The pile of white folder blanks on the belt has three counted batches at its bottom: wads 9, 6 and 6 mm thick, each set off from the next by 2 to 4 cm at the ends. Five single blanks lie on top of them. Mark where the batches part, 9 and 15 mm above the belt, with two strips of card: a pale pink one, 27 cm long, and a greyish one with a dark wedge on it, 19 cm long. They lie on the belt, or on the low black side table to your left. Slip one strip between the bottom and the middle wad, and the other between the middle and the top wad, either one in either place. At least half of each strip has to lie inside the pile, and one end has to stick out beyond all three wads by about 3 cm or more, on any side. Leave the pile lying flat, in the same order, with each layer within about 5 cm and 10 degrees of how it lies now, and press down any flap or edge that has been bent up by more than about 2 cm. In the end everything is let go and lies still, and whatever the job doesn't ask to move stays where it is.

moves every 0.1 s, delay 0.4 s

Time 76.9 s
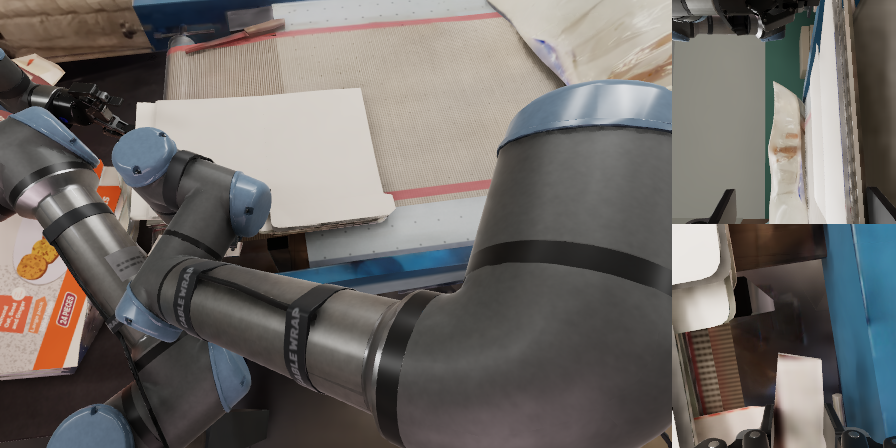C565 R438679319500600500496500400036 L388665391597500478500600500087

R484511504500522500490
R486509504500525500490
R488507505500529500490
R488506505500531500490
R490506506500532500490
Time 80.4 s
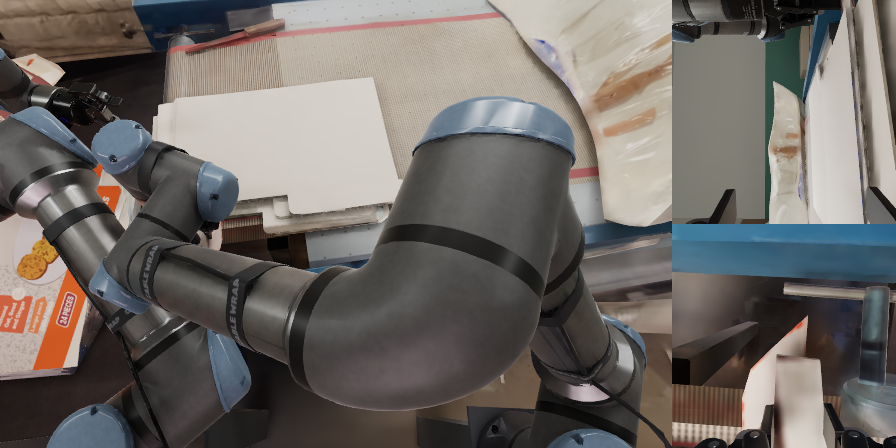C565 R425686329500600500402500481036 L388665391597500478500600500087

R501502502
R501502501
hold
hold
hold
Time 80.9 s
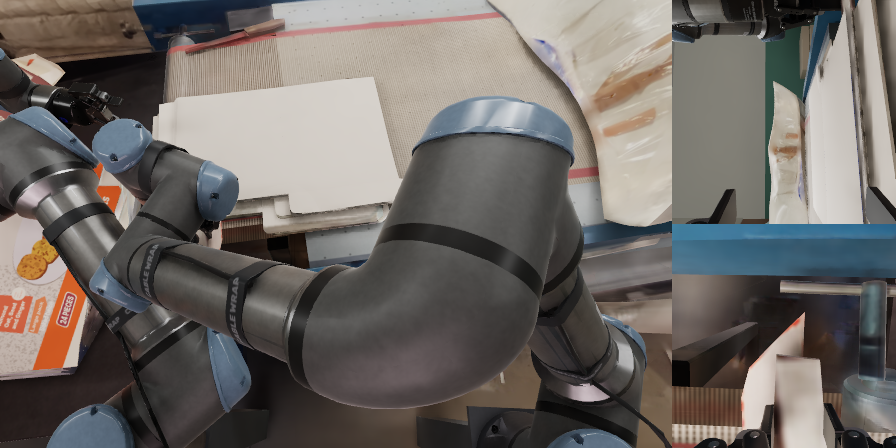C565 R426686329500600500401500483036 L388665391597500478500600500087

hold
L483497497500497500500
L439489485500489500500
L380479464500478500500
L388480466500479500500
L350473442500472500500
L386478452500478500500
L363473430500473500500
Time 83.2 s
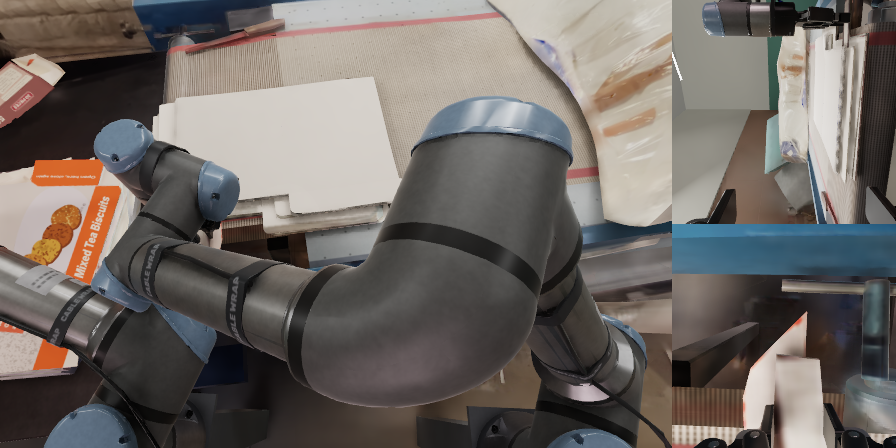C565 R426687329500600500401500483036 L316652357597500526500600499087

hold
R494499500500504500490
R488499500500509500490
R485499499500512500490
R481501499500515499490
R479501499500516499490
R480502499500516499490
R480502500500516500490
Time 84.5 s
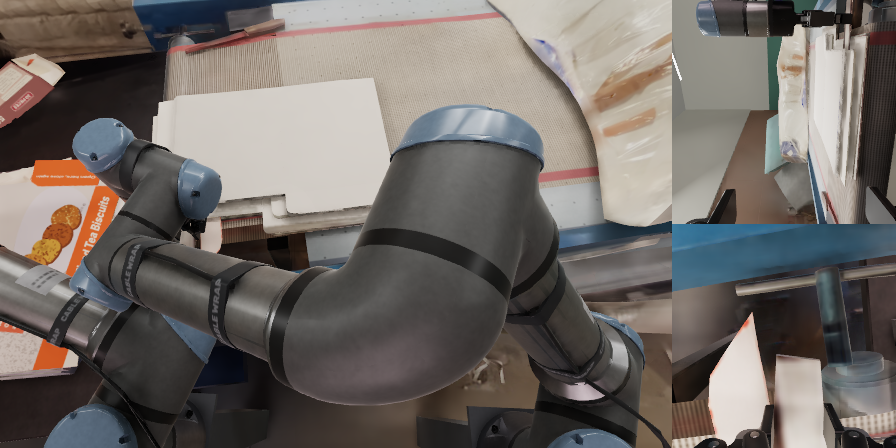C565 R418686329500600500400500504036 L317651357597500526500600499087

R488502501499510499490
R489502501499509499490
R490502501499508499490
R491502501500507500490
R492502501500506500490
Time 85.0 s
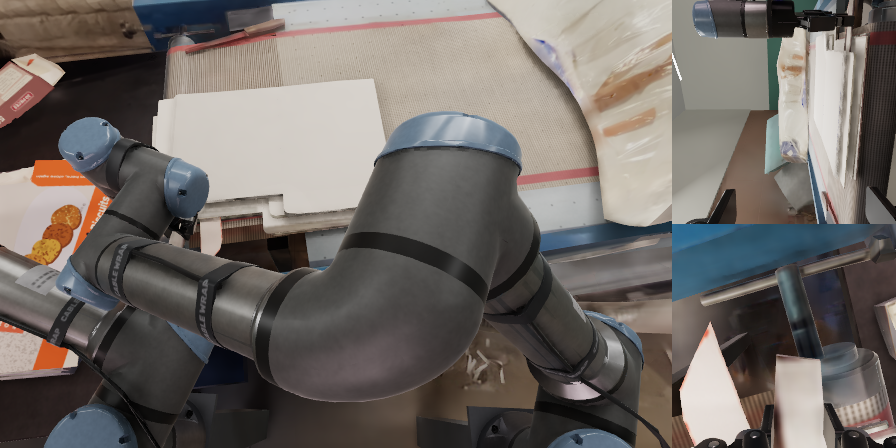C565 R414686330500600500401500517036 L317651357597500526500600499087

R493502501500505500490
R494503501500505500490
R494503501500504500490
R495503501500504500490
R495503501500504499490
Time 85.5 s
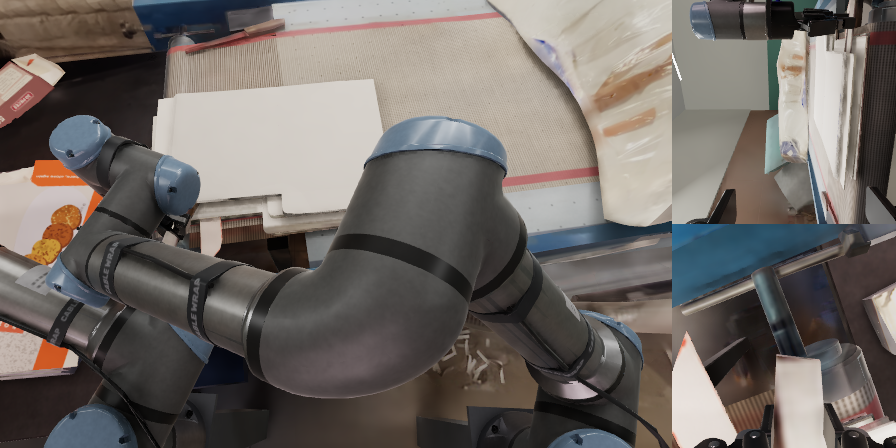C565 R411685330500600500403500525036 L317651357597500526500600499087

R495503501500504499490
R495502501500504499490
R496503501500503499490
R496502501500503500490
R496503501500503500490
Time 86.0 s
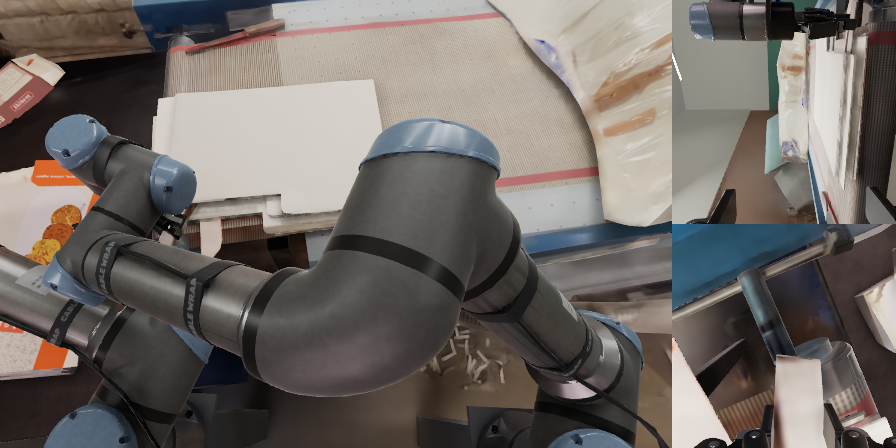C565 R409685331500600500404500529036 L317651357597500526500600499087

R496503501500503500490
R496503501500503500490
R496503501500503500490
R496503501500503500490
R497502501
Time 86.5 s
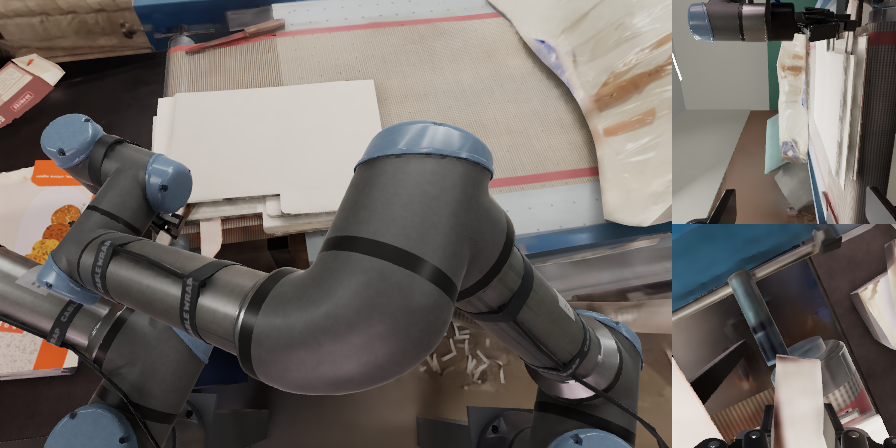C565 R408685331500600500405500532036 L317651357597500526500600499087

R498502500
R499502500
R499503500
R499503500
R499503500
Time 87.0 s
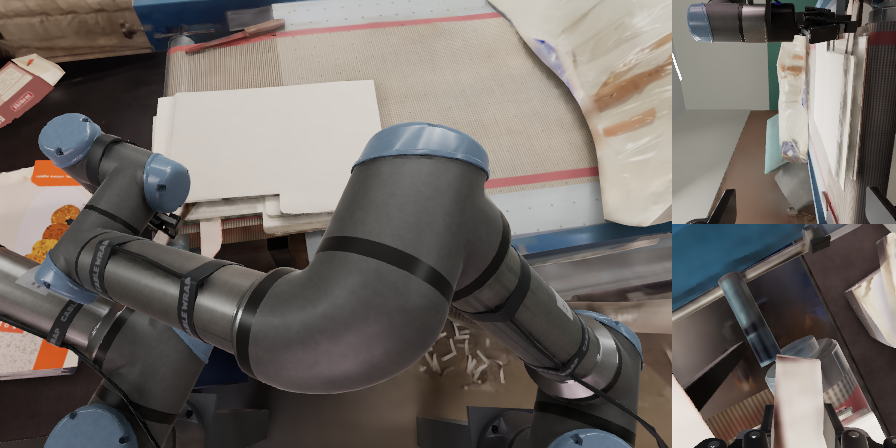C565 R407685332500600500406499535036 L317651357597500526500600499087

R500502500
hold
hold
hold
hold
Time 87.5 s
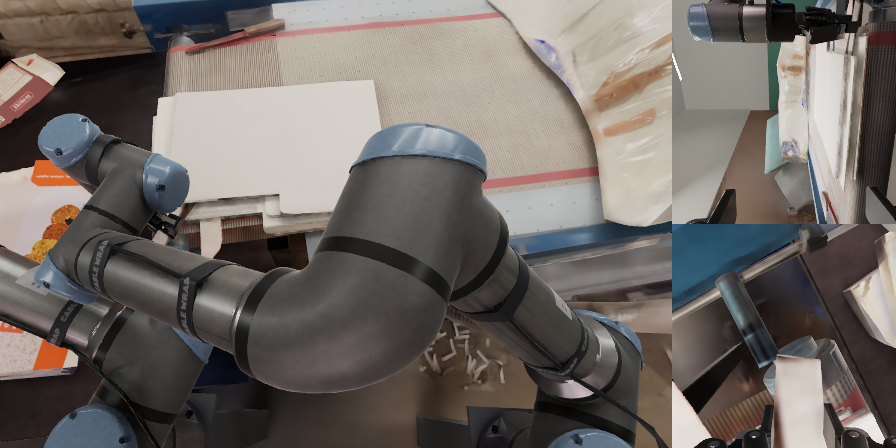C565 R407686332500600500406500535036 L317651357597500526500600499087

R495500502500506500490
R489500504500512500490
R484501505500517500490
R481501507500521500490
R480501509500523500490
R480500510500523500490
R481500512500524500490
R481500513500524500490
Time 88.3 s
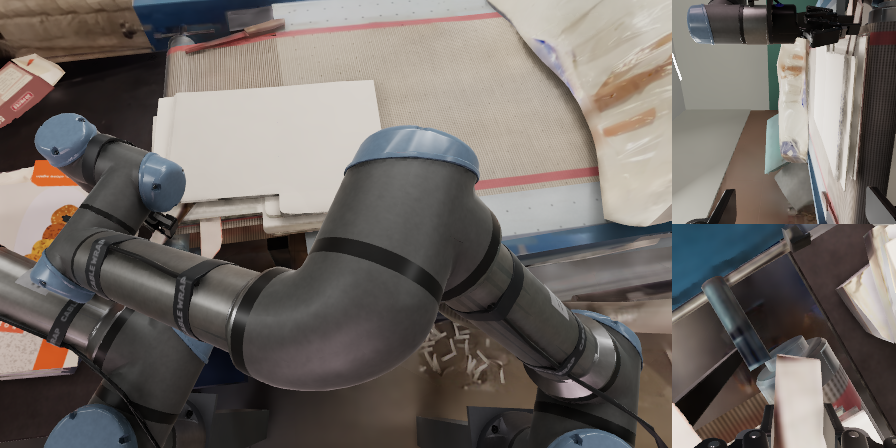C565 R404686333500600500410500545036 L317651357597500526500600499087

R482500514500523500490
R483500516500523500490
R485500516500522500490
R487500516500521500490
R489500515500518500490
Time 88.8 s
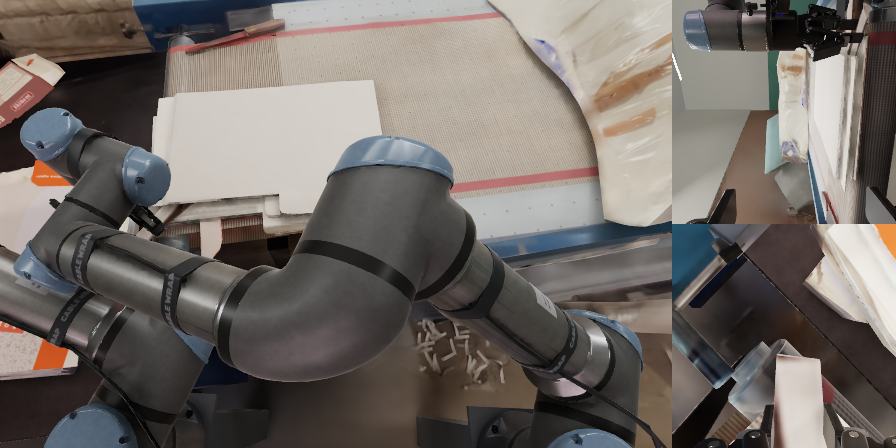C565 R398686336500600500424500565036 L317651357597500526500600499087

R491500514500517500490
R492500514500515500490
R493500513500514500490
R494500512500513500490
R494500511500512500490
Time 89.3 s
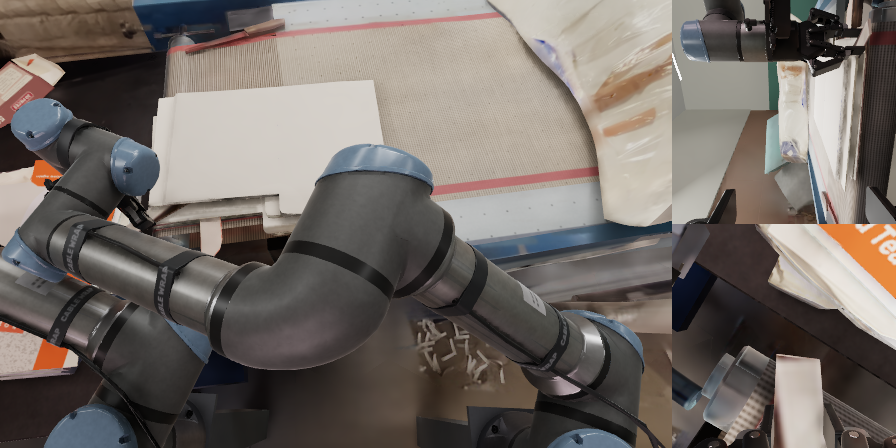C565 R394686340500600500439500580036 L317651357597500526500600499087

R495500510500511500490
R496500509500509500490
R497500508500508500490
R498500508500507500490
R498500508500506500490
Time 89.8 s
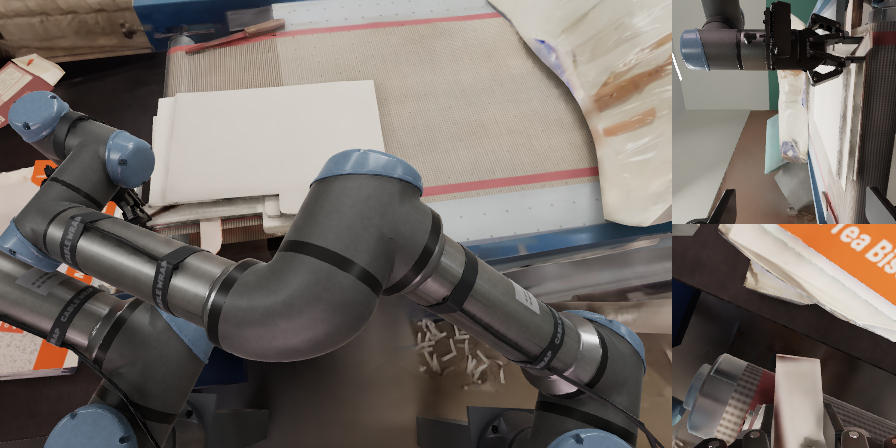C565 R392687344500600500451500587036 L317651357597500526500600499087

R498500508500506500490
R499500507500506500490
R499499507500505500490
R499499506500505500490
R499500506500505500490
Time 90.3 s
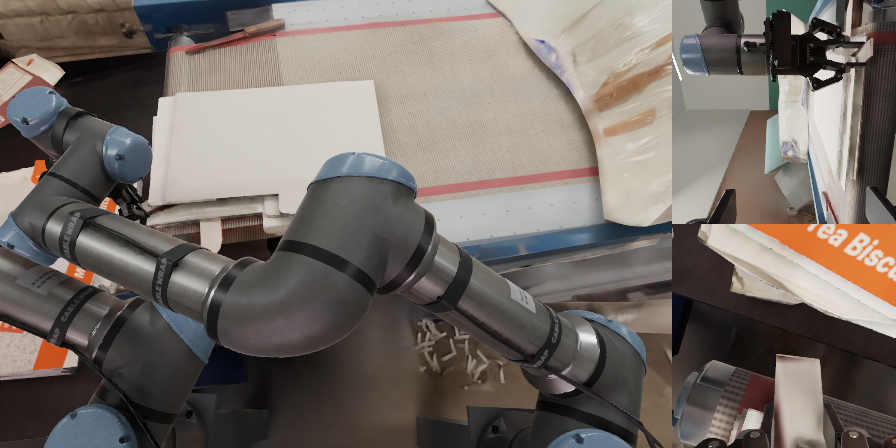C565 R391687346500600500457500591036 L317651357597500526500600499087

R499500506500504500490
R499500505500504500490
R500500505500504500490
R500500505500504500490
R500500505500504500490
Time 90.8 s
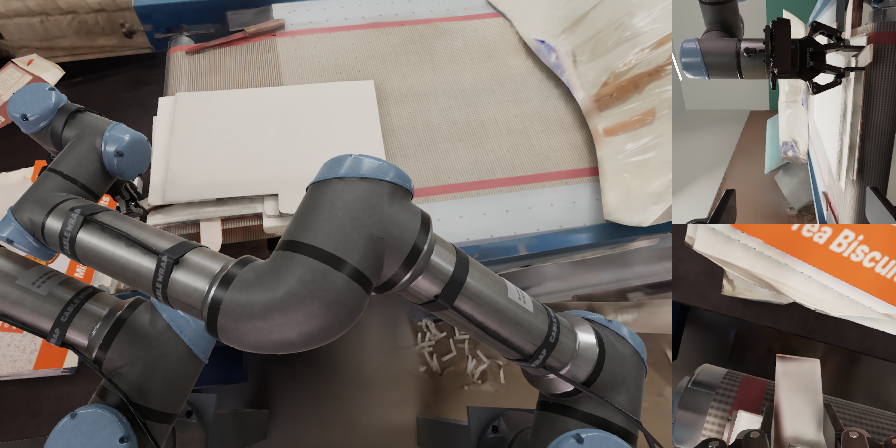C565 R390686347500600500462500593036 L317651357597500526500600499087

R500500506500504500490
R500500506500504500490
R500500506500504500490
R500500505500504500490
R500500504
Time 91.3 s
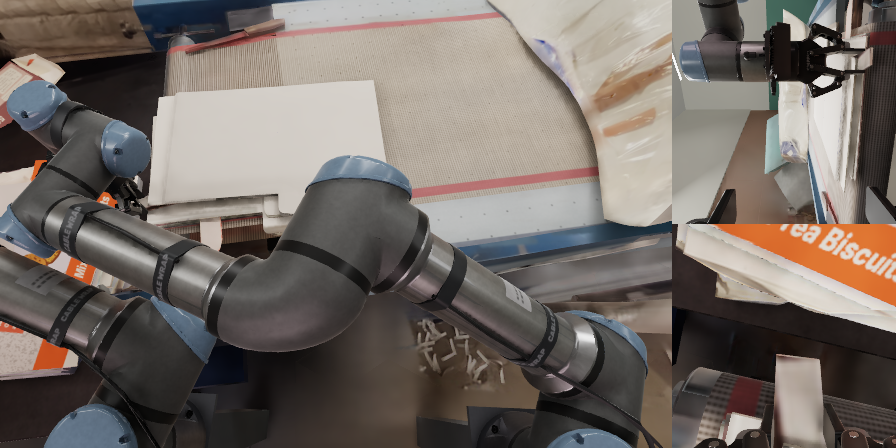C565 R390686348500600500466500594036 L317651357597500526500600499087

R500500503
R501500502
hold
hold
hold
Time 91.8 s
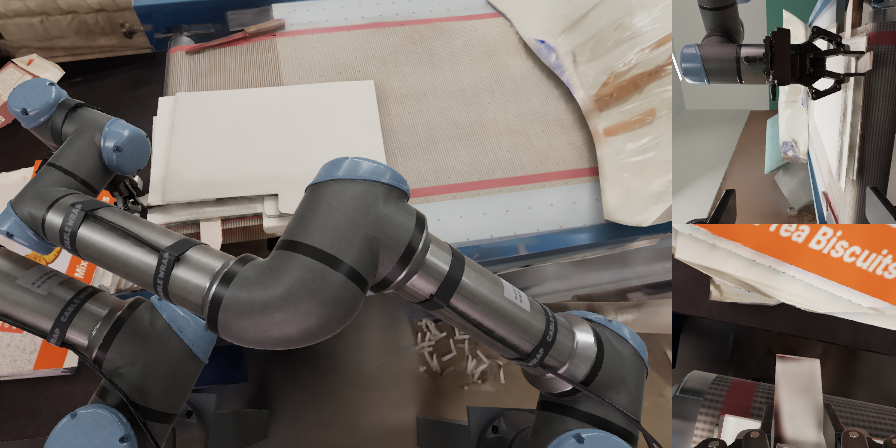C565 R389686349500600500469500595036 L317651357597500526500600499087

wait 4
R499500497
R499499494
R498499491
R497498489
R496497488
R495497488
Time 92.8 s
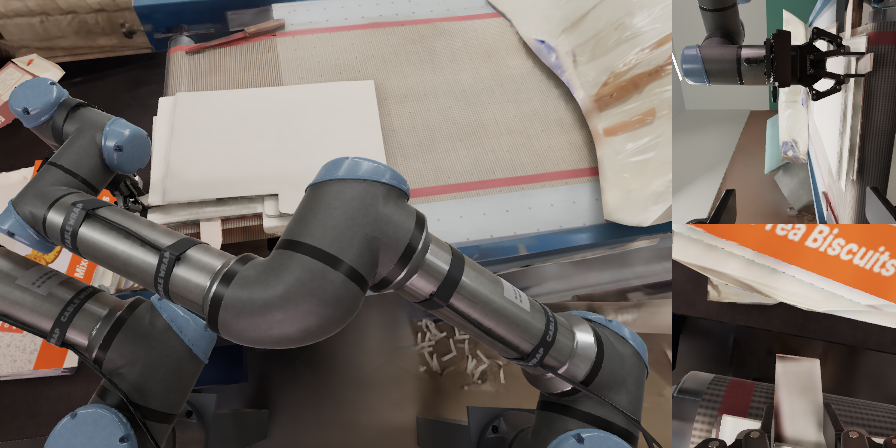C565 R390687350500600500470500595036 L317651357597500526500600499087

R495497490
R495497491
R495496491
R496496491
R496496492
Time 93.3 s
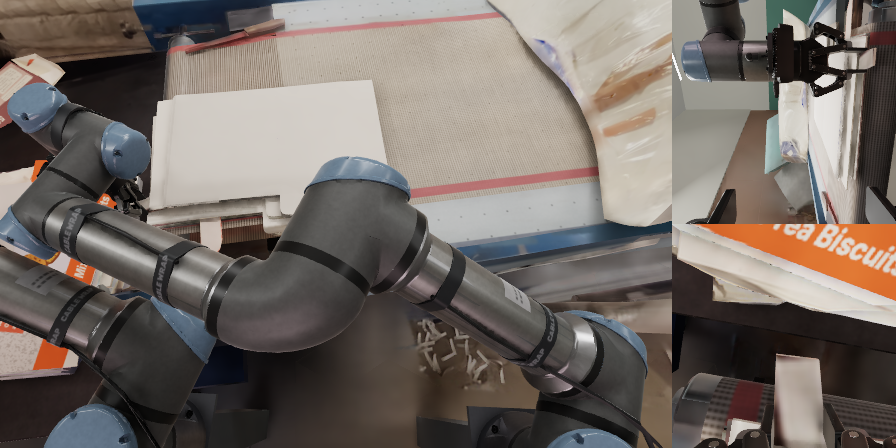C565 R390687347501600500470500595036 L317651357597500526500600499087

R496496492
R496497493
R496497493
R496497493
R496497493
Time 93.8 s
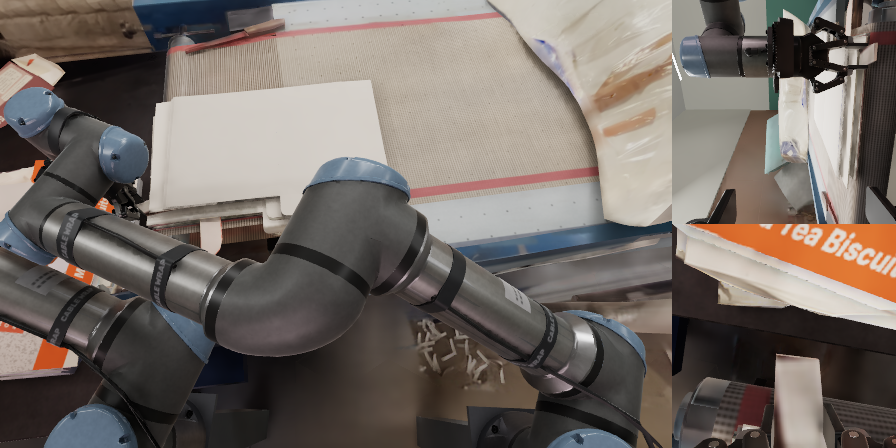C565 R389687345501600500470500595036 L317651357597500526500600499087

R496497493
R496497494
R496496494
R496496495
R497496495
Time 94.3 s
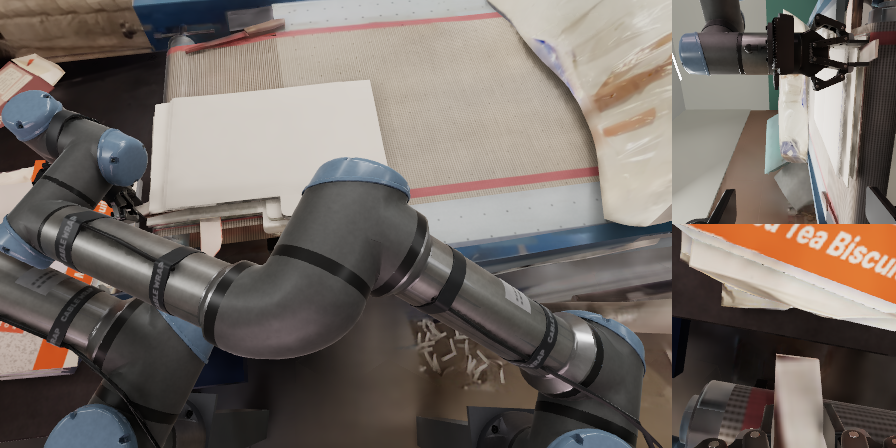C565 R389687344501600500470500595036 L317651357597500526500600499087

R497496496
R497496497
R497497497
R497497498
R497497498
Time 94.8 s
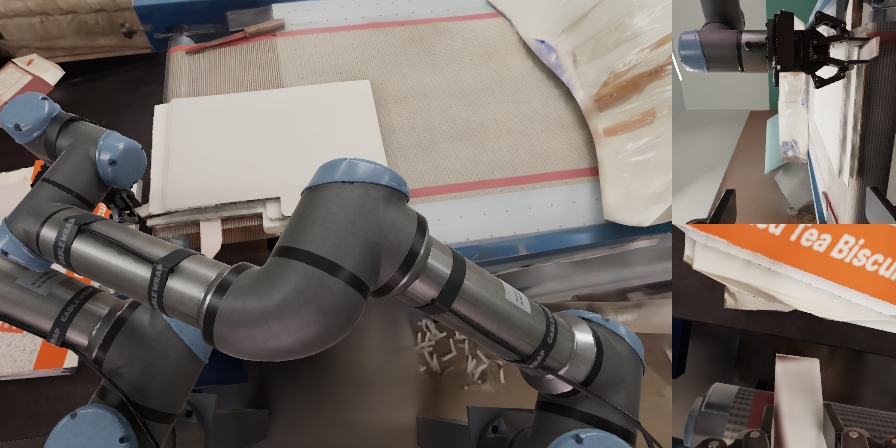C565 R389687343501600500470500595036 L317651357597500526500600499087

R498497498
R499498499
hold
hold
hold
hold
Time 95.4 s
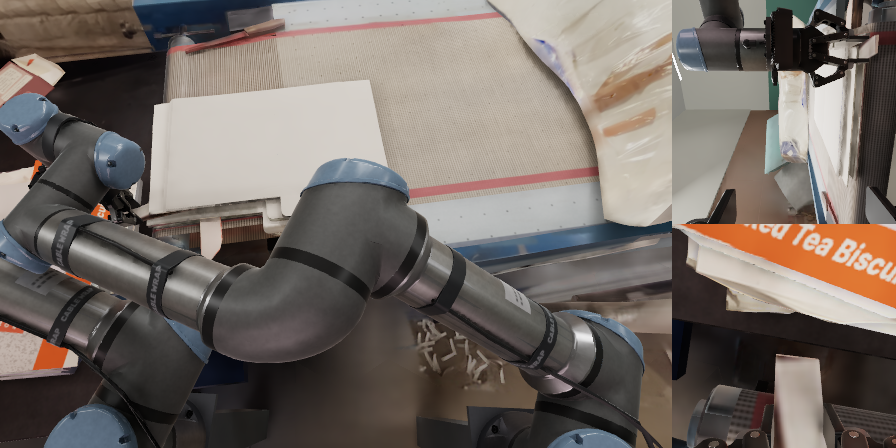C565 R388687342500600500470500595036 L317651357597500526500600499087

hold
R502501501
R503501502
R505501503
R505501503
R506501504
R505500504
R505500504
R504500504
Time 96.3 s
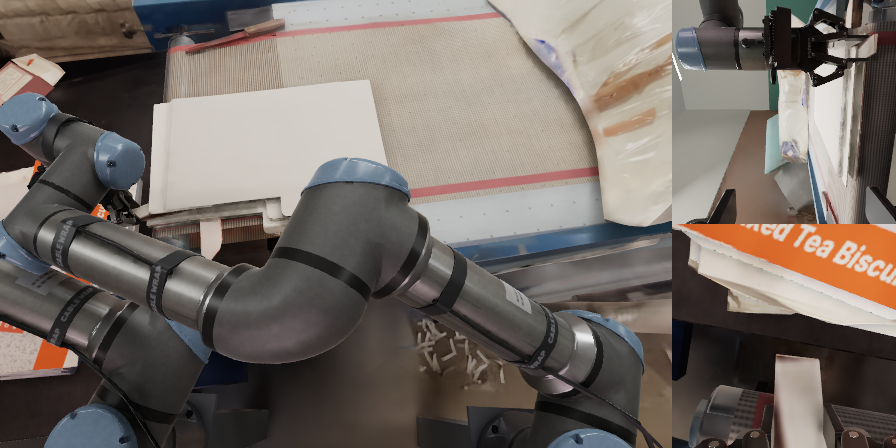C565 R388687342500600500469500595036 L317651357597500526500600499087

R504500503
R504500503499499500490
R504500503
R504500503
R505500504
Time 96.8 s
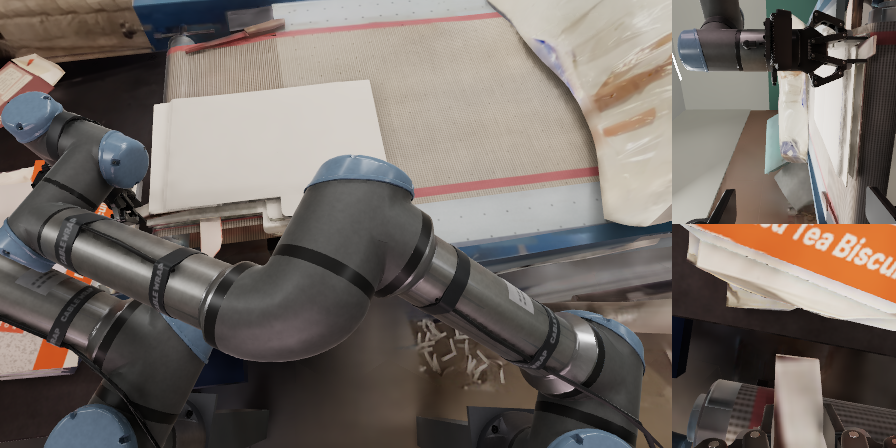C565 R390687343500600500469500595036 L317651357597500526500600499087

R505500504
R505500504
R504500503
R503500503
R503500503
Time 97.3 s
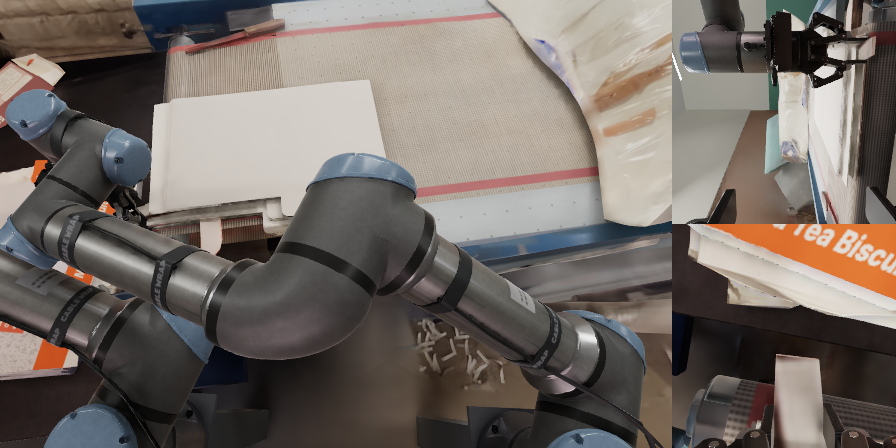C565 R391687344500600499469501595036 L317651357597500526500600499087

R502500502
hold
hold
hold
hold
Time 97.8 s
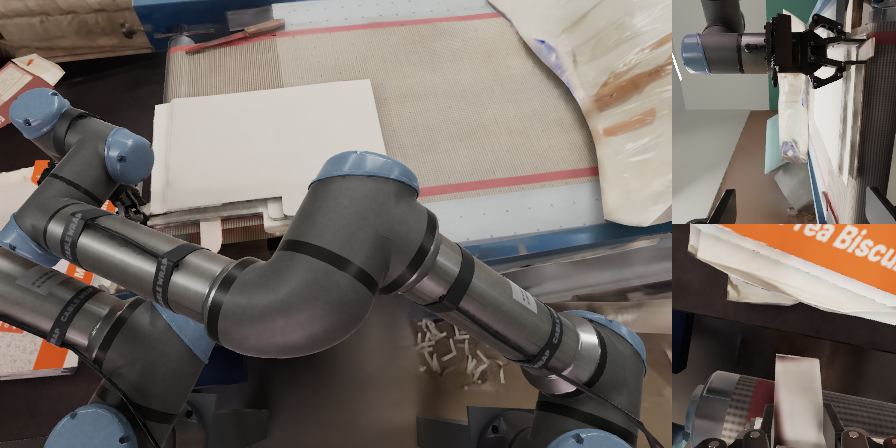C565 R392687344500600499469501595036 L317651357597500526500600499087

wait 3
R499500500500500500530
R499499500500500500530
R499498500500500500540
R499498500500500500540
R500493500500500500540
R500489500500500500535
R502474504500500500521
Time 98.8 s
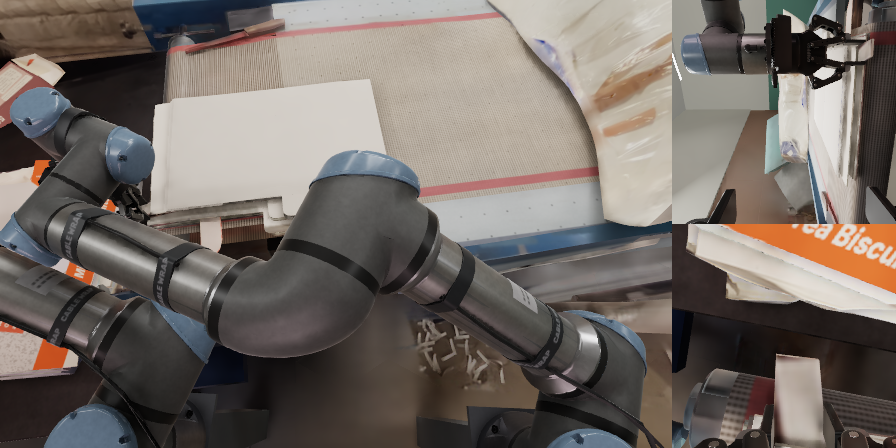C565 R392687344500600499469501595037 L317651357597500526500600499087

R503460508500500500511
R509444517500500500511
R515433525
R514445522
R511461516
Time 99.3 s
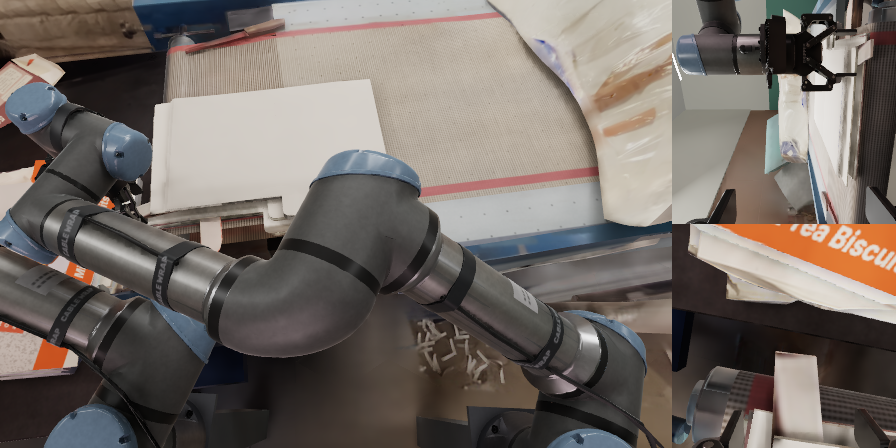C565 R392683345500600500469501595083 L317651357597500526500600499087

R507477509
R503488504
R501494501
R500497500
hold
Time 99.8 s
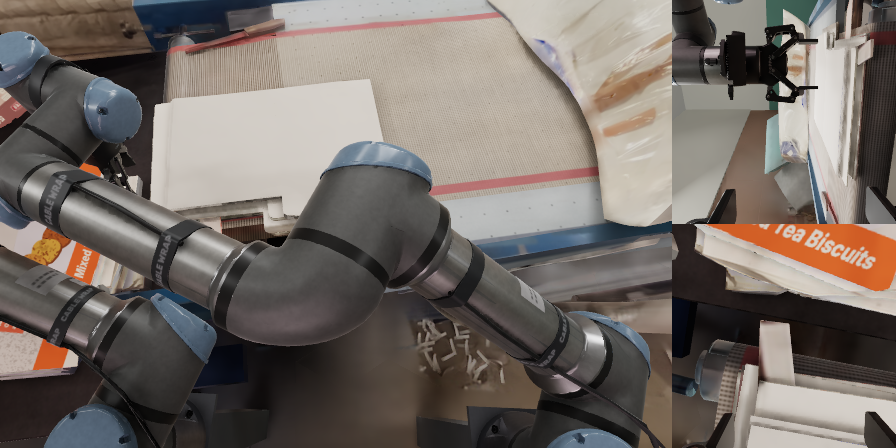C565 R395667351500600500469501595087 L317651357597500526500600499087

hold
hold
hold
hold
hold
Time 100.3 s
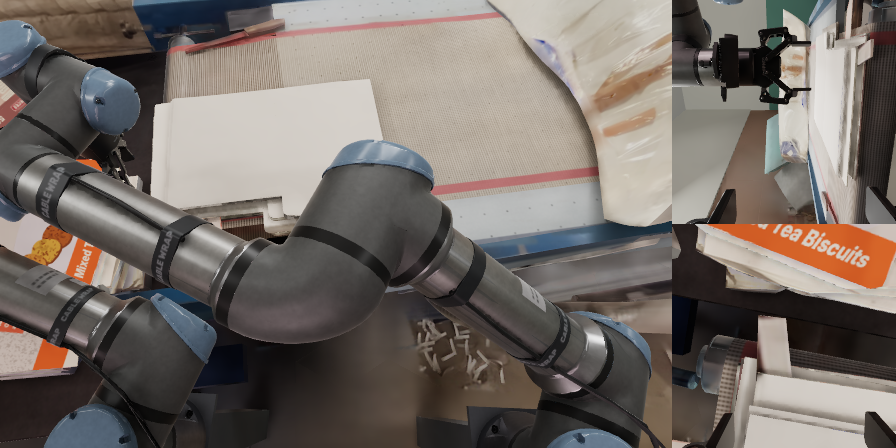C565 R396665351500600500469500595087 L317651357597500526500600499087

hold
hold
hold
hold
hold
